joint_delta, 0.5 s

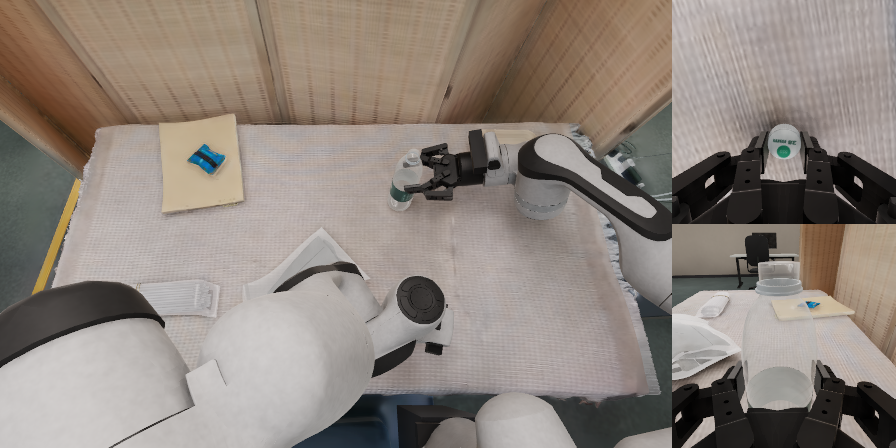R joints 102 -85 -109 -113 -7 128 -149, 576 -172 132, 2 97 -26, 100 -2 0, 56. L joints -52 16 -4 -147 3 163 0, 243 -123 35, -1 0 -100, -97 23 1, 28. Camera 144 -14 873, 39 2 -92, 0 -100 -2

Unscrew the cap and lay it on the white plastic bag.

R500500500500500500500460 L496534505527509505481472
